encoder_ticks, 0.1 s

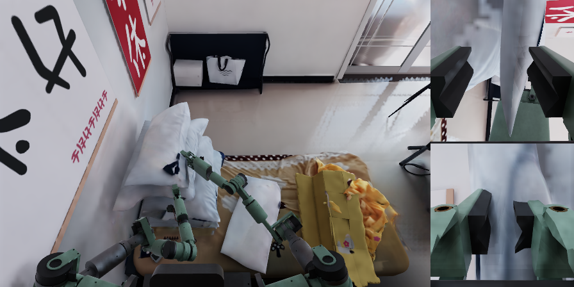R joints 143 -91 -111 -74 35 32 87, 652 105 637, 68 73 -9, -10 -4 -99, 14. L joints 30 112 135 112 53 -132 53, 425 120 648, 90 29 -32, 31 8 95, 43. Camera -109 -61 1609, 65 0 -76, 0 -100 0
3674,1011,787,1204,2448,2415,3037,14,2392,3321,3588,3317,2646,540,2649,43

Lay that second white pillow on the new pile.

3603,1055,773,1175,2498,2287,2980,0,2426,3304,3564,3318,2616,525,2636,51
